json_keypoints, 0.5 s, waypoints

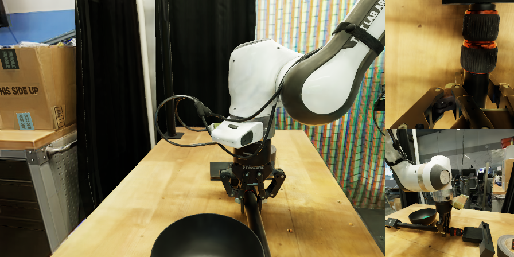R 426 31 22, 0 0 -100, -98 -21 0, 29. Camera 402 522 360, 28 -91 -30, -96 -28 -4
{"arm": {"points": [426.1, 30.0, 142.2, 450.2, 35.6, 22.3, 402.4, 25.4, 22.1]}}

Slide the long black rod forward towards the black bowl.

{"arm": {"points": [424.5, 29.5, 143.4, 460.7, 37.9, 23.4, 388.3, 22.4, 23.3]}}
